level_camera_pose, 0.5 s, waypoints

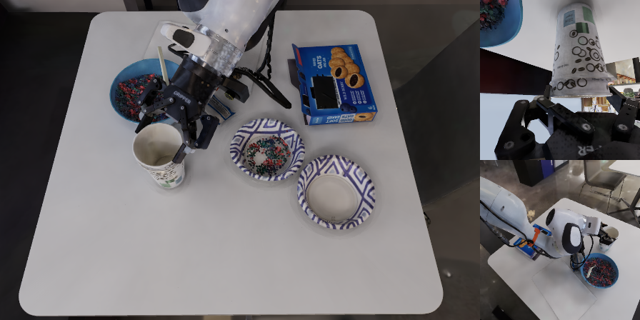R -148 543 299, -53 54 -66, 77 -1 -63, 89. Camera 669, 0 89 45, 100 0 0
R463636325447554434577499437089

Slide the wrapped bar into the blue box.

R475629340447555436577500436089
